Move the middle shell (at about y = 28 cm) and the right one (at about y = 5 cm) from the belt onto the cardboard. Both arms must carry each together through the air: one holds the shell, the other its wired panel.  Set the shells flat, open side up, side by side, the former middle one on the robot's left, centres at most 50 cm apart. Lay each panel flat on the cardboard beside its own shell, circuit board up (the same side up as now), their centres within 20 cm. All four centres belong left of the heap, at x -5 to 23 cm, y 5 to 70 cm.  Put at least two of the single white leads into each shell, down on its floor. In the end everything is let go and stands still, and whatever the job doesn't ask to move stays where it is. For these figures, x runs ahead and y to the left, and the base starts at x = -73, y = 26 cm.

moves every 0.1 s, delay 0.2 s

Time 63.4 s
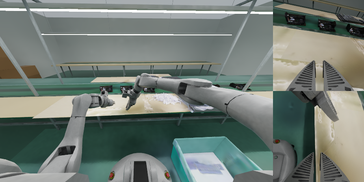C528 R475625401464591519496478597018e563548323 L439621418506563577598483506024e421591279 E500527

B522499501
B522499501
B522499501
B522499501
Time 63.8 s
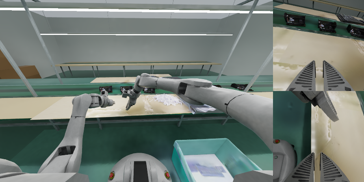C528 R479624402464591519496478597018e566547324 L442620419506563577598483506024e424590280 E500527

B522499501
B522499501
B522499501
B522499501
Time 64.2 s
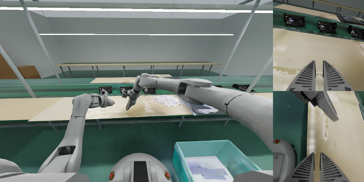C527 R474630406464591519496478597018e561554328 L437627423506563577598483506024e419597284 E500527

B522499501
B522499501
B521499500
B521499500
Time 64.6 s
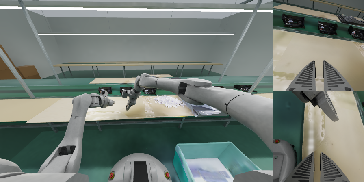C527 R475627402464591519495478597018e563550325 L439623420506563577598483507024e421593280 E500527

B521499501
B522499501
B522498501
B522498501
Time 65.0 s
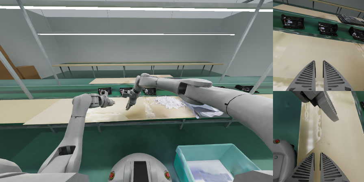C527 R472625406464591519496478597018e559549328 L435622423506563577598483506024e417592284 E500527

B522498501
B522499501
B522499501
B522499501
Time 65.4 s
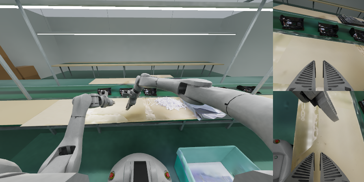C527 R473626404464591519495478597018e561549326 L437623421506563577598483507024e420592281 E500527

B522499501
B522499501
B522499501
B522499501
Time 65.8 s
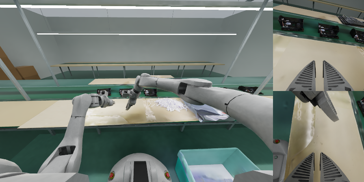C527 R471629403464591519496478597018e558552325 L435625421507563577598483506024e416595282 E500527

B522499501
B522499501
B522499501
B521499501
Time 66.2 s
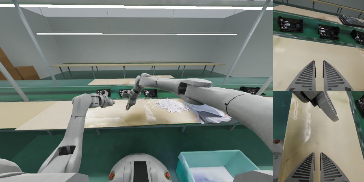C527 R474630402464591519496478597018e561553324 L438627419506563577598483506024e419596280 E500527

B521499501
B521499501
B522499501
B522499501
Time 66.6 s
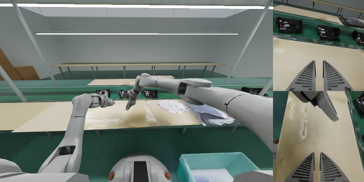C527 R475629407464591519496478597018e563552329 L439625425506563577598483506024e421595285 E500527

B522499501
B522499501
B522499501
B522499501
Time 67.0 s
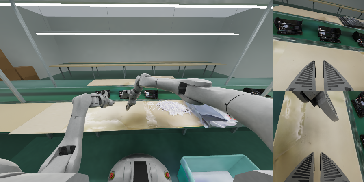C527 R476627400464591519495478597018e563550323 L439623418506563577598483507024e422593278 E500527

B522499501
B522499500
B522499501
B522499501
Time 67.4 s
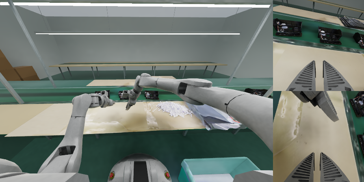C527 R479628403464591519496478597018e566551325 L442624421506563577598483506024e424594281 E500527

B522499501
B522499501
B522499501
B522499501
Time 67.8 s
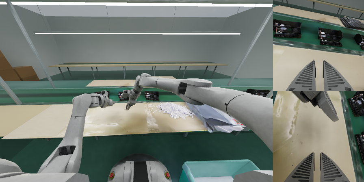C527 R480623403464591519495478597018e568546326 L444620420506563577598483507024e426590281 E500527

B521499501
B521499501
B521499501
B522499501
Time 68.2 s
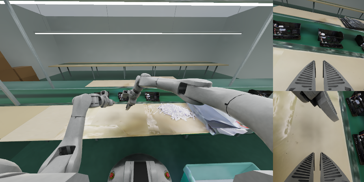C527 R477627400464591519496478597018e564550322 L441623418506563577598483506024e422593279 E500527

B522499501
B522499501
B522499501
B522499501
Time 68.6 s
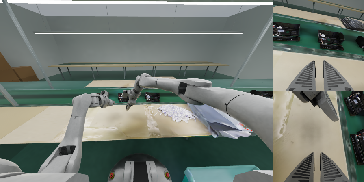C527 R475626401464591519496478597018e563549323 L439623419506563577598483506024e421593279 E500527

B522500501
B522500501
B522500501
B522500501
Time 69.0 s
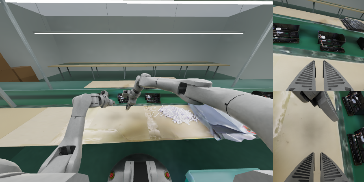C527 R472626404464591519495478597018e560549327 L435622421506563577598483507024e418592282 E500527

B522500500
B522500500
B522500501
B522500501
